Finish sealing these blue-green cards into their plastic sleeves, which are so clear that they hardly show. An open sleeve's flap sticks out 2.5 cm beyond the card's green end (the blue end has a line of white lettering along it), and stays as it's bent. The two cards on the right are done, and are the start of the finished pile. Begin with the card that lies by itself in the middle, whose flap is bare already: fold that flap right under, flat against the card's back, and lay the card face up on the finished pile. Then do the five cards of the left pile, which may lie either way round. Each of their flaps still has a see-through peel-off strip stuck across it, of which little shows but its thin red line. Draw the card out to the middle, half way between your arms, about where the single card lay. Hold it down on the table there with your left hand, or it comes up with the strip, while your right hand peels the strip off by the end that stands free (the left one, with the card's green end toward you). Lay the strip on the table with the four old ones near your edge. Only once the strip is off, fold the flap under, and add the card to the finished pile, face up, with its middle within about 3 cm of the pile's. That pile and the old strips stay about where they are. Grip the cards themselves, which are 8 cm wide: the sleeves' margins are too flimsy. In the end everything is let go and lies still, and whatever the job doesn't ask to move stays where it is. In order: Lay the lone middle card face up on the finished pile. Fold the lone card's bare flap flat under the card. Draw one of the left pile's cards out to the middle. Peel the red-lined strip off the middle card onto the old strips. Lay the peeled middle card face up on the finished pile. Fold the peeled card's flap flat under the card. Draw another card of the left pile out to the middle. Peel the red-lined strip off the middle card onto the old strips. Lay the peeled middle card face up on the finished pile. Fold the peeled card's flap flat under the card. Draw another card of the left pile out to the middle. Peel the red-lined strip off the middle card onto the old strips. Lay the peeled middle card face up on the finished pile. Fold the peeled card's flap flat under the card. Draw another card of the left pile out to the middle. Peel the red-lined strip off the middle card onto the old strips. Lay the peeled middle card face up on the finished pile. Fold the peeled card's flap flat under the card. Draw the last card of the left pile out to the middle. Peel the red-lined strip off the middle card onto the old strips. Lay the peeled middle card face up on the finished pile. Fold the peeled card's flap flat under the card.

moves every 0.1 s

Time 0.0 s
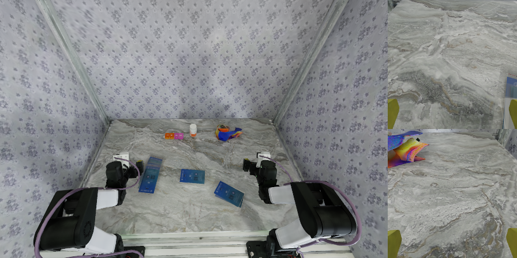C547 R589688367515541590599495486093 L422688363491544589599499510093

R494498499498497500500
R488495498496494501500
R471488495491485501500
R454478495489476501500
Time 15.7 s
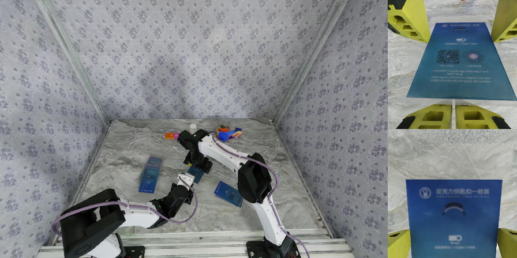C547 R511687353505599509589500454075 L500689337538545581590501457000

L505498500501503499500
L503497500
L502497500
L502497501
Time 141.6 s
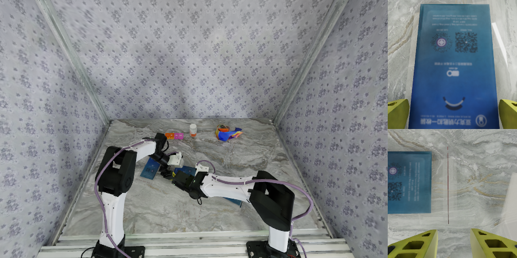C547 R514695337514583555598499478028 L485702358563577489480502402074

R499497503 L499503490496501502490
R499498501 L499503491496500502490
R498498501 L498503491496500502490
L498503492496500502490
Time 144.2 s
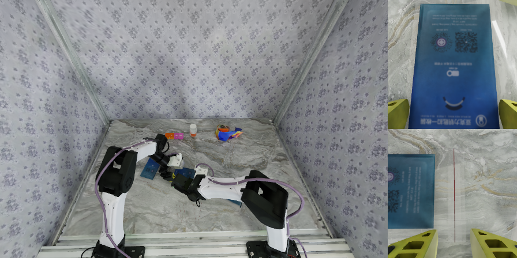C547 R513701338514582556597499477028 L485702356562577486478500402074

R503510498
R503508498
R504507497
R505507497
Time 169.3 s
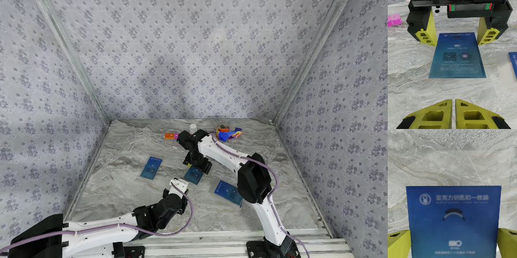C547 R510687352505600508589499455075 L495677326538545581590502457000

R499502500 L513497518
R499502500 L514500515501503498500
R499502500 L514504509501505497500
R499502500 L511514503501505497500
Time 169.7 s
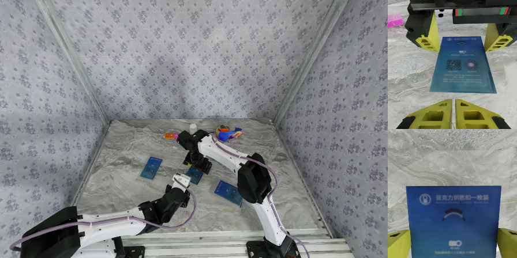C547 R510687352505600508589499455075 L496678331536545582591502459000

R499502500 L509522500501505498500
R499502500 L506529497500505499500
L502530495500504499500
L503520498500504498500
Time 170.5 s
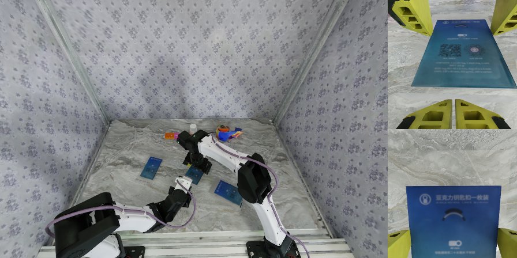C547 R510687353505600509589500455075 L498689334536545582591501459000

L514497510501504498500
L512495504501505498500
L509497501501505499500
L508496500501504498500
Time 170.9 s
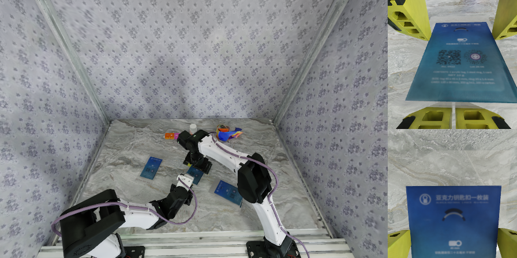C547 R510687353505600509589500455075 L499690336537545581591501458000

L508496499501504498500
L508496499501504498500
L508496499501504498500
L507496500501503498500
L506495500501503498500
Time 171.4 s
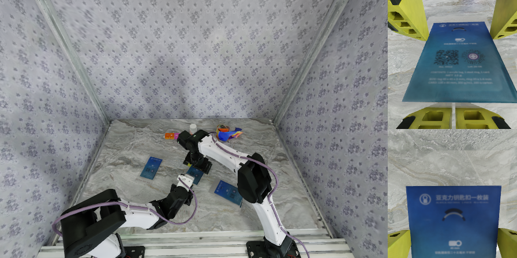C547 R510687353505600509589500455075 L500690336538545581590502457000

L505495500
L504495500
L503495501
L502496501
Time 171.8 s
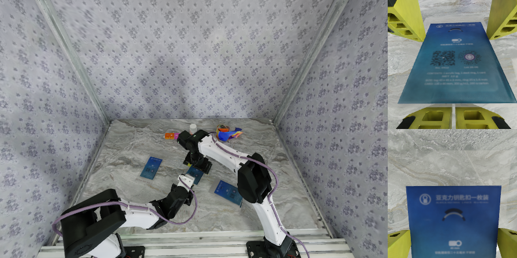C547 R510687353505600509589500455075 L500690336539545580590501456000

L502496501
L502496501
L502496501
L502496501
L502496501
L502496501
L501496501
L501497501
L501497501
L501497501
L501497501
L501497501
L501497501
L501497500
L500498500
L500498501
L500498501
L500498500
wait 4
R501499502 L499499497
R502499504 L497499493
R504494508 L492499488499499500500
R506490512 L487499483
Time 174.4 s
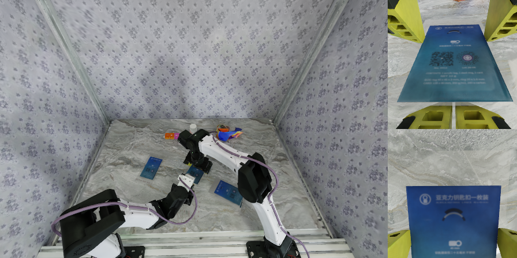C547 R511686354504600509589501455075 L501688336541543581589500455000

R511486508500492500490 L476501490491498504514
R516487503500486499490 L463512500483496510509
R526490489501471498490 L446525516468495519527
R533487480503460499490 L433539524455495527520
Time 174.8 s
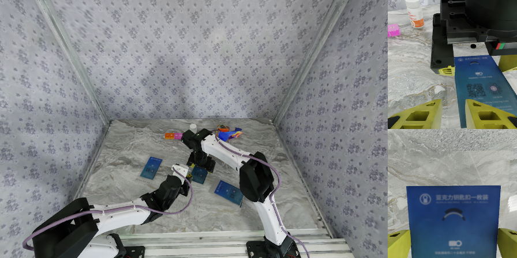C547 R517689351507600504595494469075 L495675345539543582591494460023

R537478477507447503490 L423551523442497533540
R533471482511438509490 L418562512432500535534
R532474484513432511490 L414572507423501535540
R532480484512429511490 L405575506415500535527
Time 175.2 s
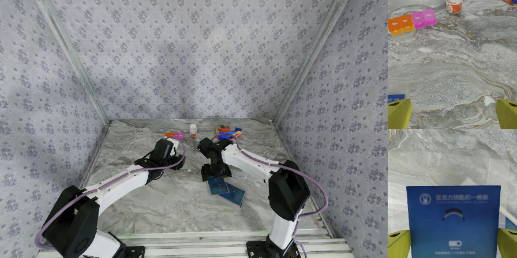C547 R533686338502600506597497524075 L479674365523571566595499468076

R528484486512431511490 L402570501413499532522
R524486488511435511490 L401563497412498529510
R515489493510446510490 L410563485417498525505
R508491497510456509490 L418566474422497521500
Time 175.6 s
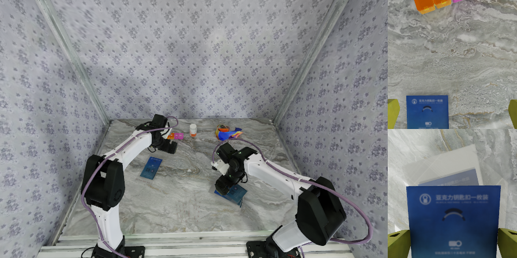C547 R544685331492600505573502568075 L465679380509591541596503472092

R500499503509470507490 L432565458431498517500
R496505506508481507490 L447561443440499513500
R493506510508490506490 L464550431449500510500
R492505512508494506490 L481534425458501507500
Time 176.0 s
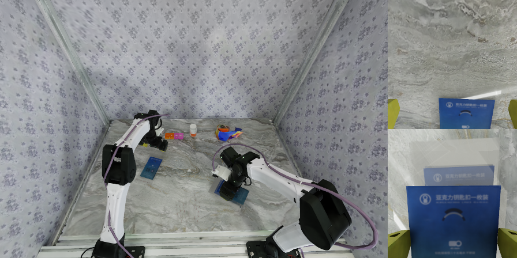C547 R546689328489599503555504584075 L449691386499599511597504475092

R492500514508497506490 L492520434467502505500
R492497513507498506490 L495517443471501504500
R493494513506499505490 L496517447473501504500
R493493512506499505490 L496517448474501504500
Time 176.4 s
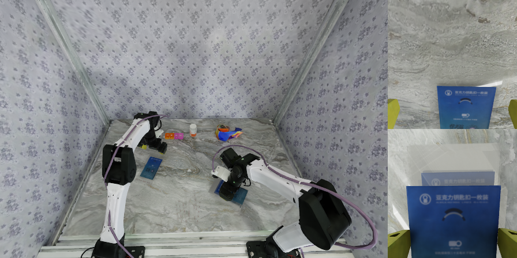C547 R545691328488599505553502585075 L449692382498600504596503474092

R494493511505499505490 L496517451475500504500
R494493510505499505490 L495515455477500503500
R495493510505499504490 L495510459480500503500
R495494508504500504490 L494504465484499502500
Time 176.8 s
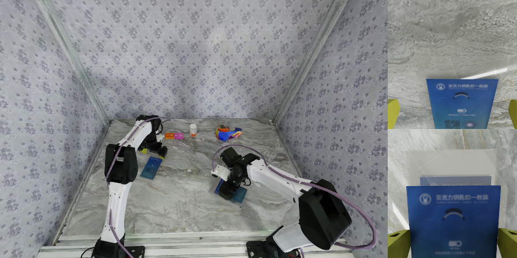C547 R544691330486599506553502585075 L449696377496600494596502472092

R497494506504500503490 L495499471487499502500
R498495504503500502490 L496497478490500502500
R499495503 L497496484493500501500
R499497501 L498497489495500501500
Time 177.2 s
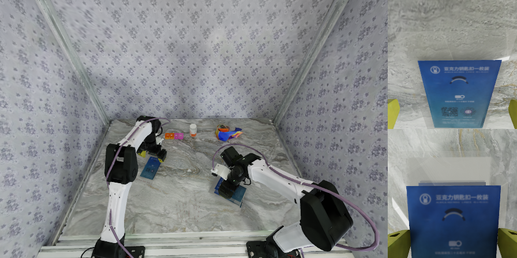C547 R544690331484598509552501585075 L448696371495599484596501472092

L499498493497500501500
L499498497
hold
hold
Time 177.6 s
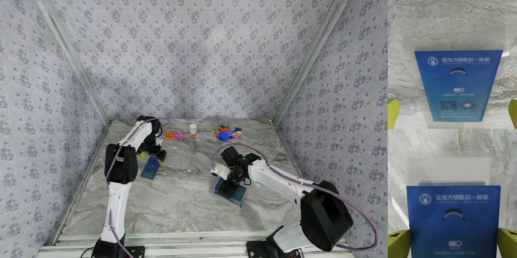C547 R544690331484598509552501585075 L448696370494598481596500472092

L500499502
L500499502
L500499502
L500499502
L500499502
L500499502
L500499502
L500499502
R500502500 L501502502
R500505500 L502504502501499500500
R501511500 L503511502502499499500
R501518499 L504517502503498499500
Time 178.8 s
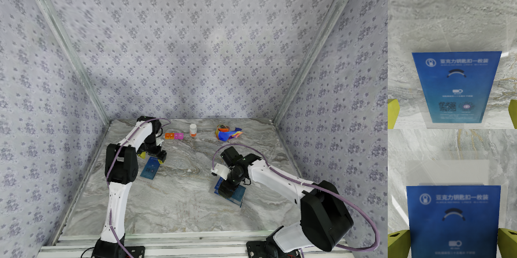C547 R543691331483598510552500585075 L448697369494598481596500472092

R502520497 L503519502503498499500
R501518498 L504513505504498499500
R501515499 L504507508505498499500
R501515499 L503505507504498499500
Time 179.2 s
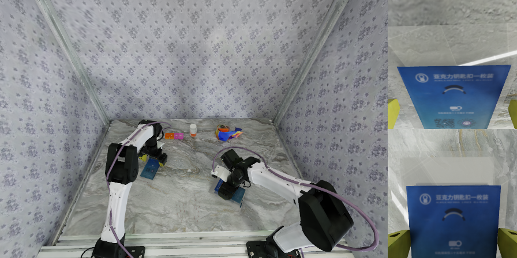C547 R544694331483598511552500585075 L449702369494598482596500472092

R502514498 L502504504503498499500
R502514497 L501503503502498499500
R502513497497500498490 L501503502502498499500
R502512497497500498490 L501502502502498499500
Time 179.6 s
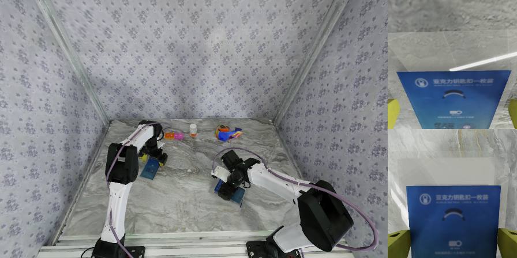C547 R543694331482598512552499585075 L449703369494598482596501472092

R502511497497500498490 L501502502502498499500
R502511496497500498490 L501501502502498499500
R502511496497500498490 L501499502
R503512496497500498490 L501500502
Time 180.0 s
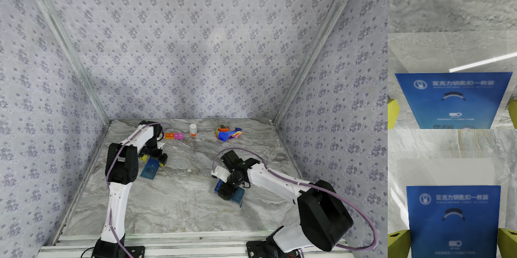C547 R543695331482598512552499585075 L449703369494598482596500472092

R503510496497500498490 L501500502
R502507498 L501500502
R500503500 L501499502
L501499502
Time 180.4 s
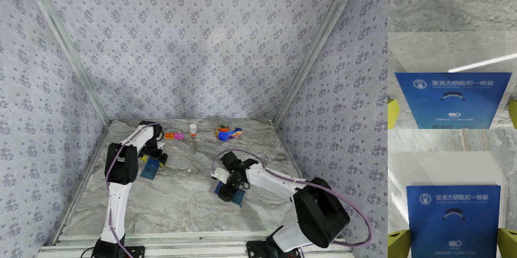C547 R544697330484598509552501585075 L449703369495598483596500473092

hold
hold
hold
R500500500500500500517 L500500501500500500484
R500500500500500500517 L500500501500500500484
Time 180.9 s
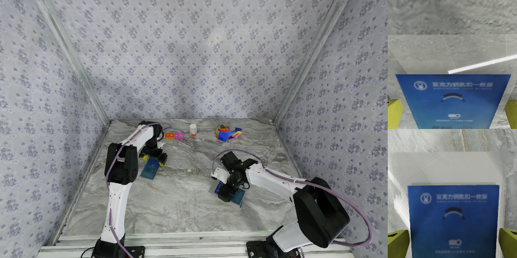C547 R544697330484598509552501585084 L449703370495599484596500474082

R500500500500500500512 L500499500500500500490
hold
hold
hold
L499500499499500500488
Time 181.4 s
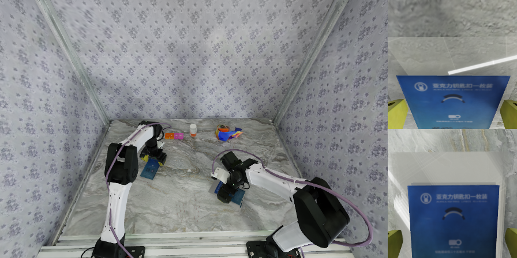C547 R544697330484598509552501585090 L449703370495599484596500474076

L499500499499500500488
L500500499499500500490
L500500499499500500491
L500499499499500500491
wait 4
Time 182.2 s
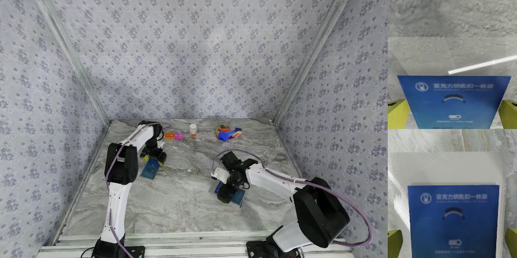C547 R544697330484598509552501585090 L449703370496599485596500474074

L499500498
L498501498
L498502498
L499502498
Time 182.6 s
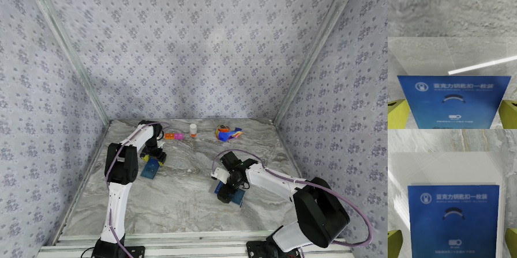C547 R544697330484598509552501585090 L449702370496599484596500474074

L499502499
L499502499
L499502499
L500502499
L499502500
L499498500
L499494500
L499481498
L499470497
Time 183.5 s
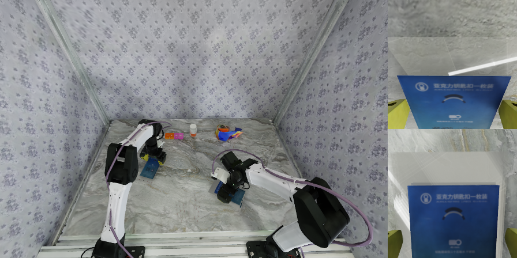C547 R544697330484598509552501585090 L449700370496599483596500474074

R500499500 L501466493500498501490
L503464490501495501490
R500492500 L511470486501484501490
R501485500 L520472486502474500490
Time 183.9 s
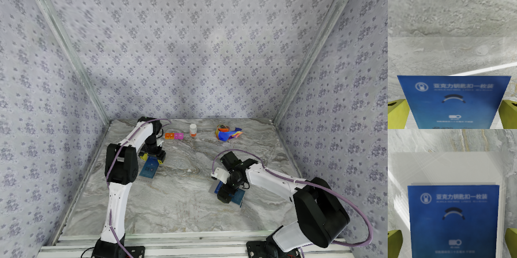C547 R544697330484598509552501585090 L450696368495598480598501481074

R500472500 L535474485504459500490
R499459501 L546477482504447500490
R496454501501505502500 L553482480504438500490
R496455498502511503500 L556484483505431499490
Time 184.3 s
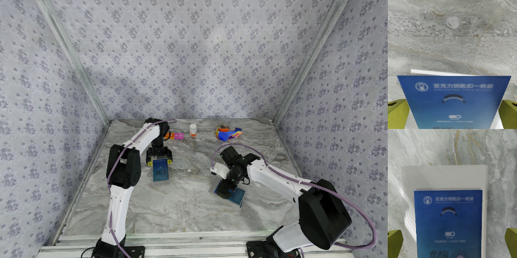C547 R542689333482598512554500584090 L462694361500598478596506526074

R490467496503524505500 L557485487507427499490
R483476496505534507500 L557485491508425499490
R473483500510548509500 L553488495508430499490
R469487507515558510500 L549491497508435498490
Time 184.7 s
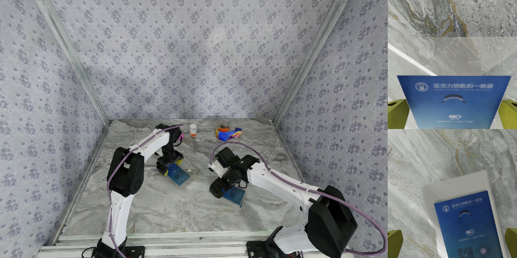C547 R535684330482596520575501566090 L478694354507598483561509579074

R466490514521566510500 L538499500508447497490
R466491520525571510500 L529505503507458497490
R466499525525567507482 L519509507508472496490
R464502529524561505482 L512510510508483496490
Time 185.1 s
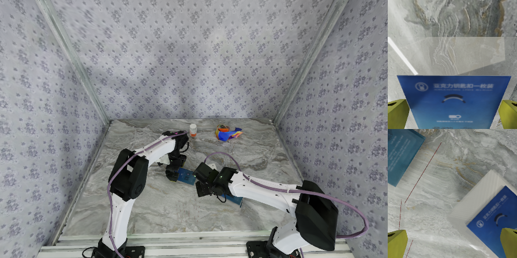C547 R523688330498591541599495516078 L485700352509599488527509596074

R467505530522548505460 L508508509507490496490
R473509526519536504468 L508504510507495496490
R487510518514523503470 L507504509507497496490
R493509514511514502486 L506505508506497497490
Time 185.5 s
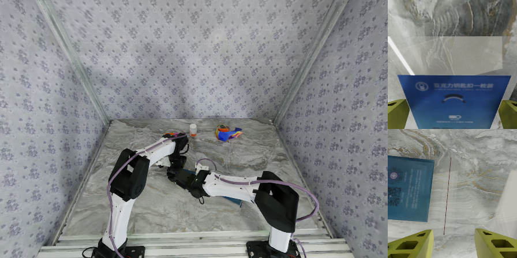C547 R514695335511586550599497483032 L487702353513599490523507597074

R497501511509508502492 L504504507506498498490
R497498509508505501500 L503504504505498499490
R499497507507503500500 L501504502504498499490
R500497506506503498500 L501503501503499500490
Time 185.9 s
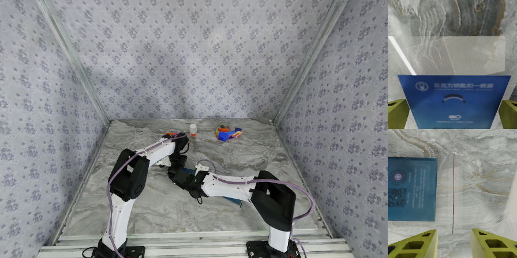C547 R513696337511585552598500479028 L488703354514599492522504597074

R501497505506502498500 L500503500
R502497504505502497500 L500503500
R502496504505501498500 L500503500
R502496504505501498500 L500503500
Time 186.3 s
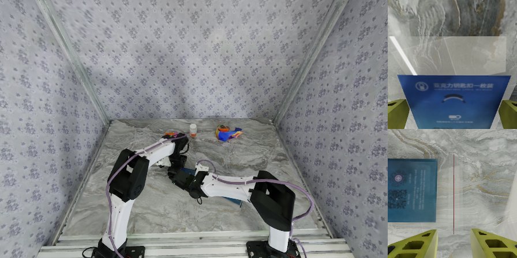C547 R513695337512584553598500478028 L488703354515599494522503598074

R501496503504501498500 L500503500
R501497502503501498500 L500502500
R501499502 L499502499
L499502499
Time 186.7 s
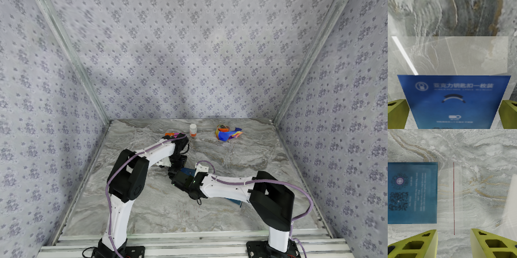C547 R514695338513582556597499478028 L488703355515599495522501598074

L498502498
L498502498
R499498500 L498502498
R498498500 L498502498
R498498500 L498502498
R499499500 L498502498
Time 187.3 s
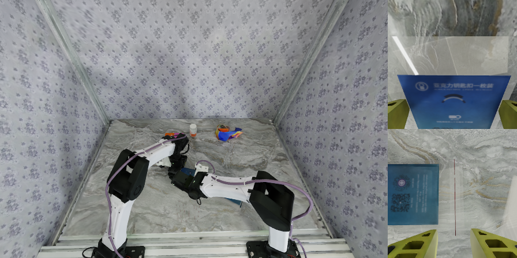C547 R513695338513582556597500477028 L488703355515599496522501598074

L498502498
L498502498
L498502498
R501503499 L498502498
R501506499 L498502498
R502513499 L498502498
R503520499 L498502498
R504523498499501500500 L498502498
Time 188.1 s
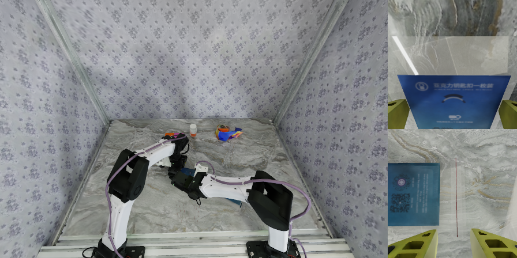C547 R513697338513582556597500477028 L488703355515599496522501598074

R506524497 L498502498
R504519498 L498502498
R503516499 L498502498
R503513499 L498502498
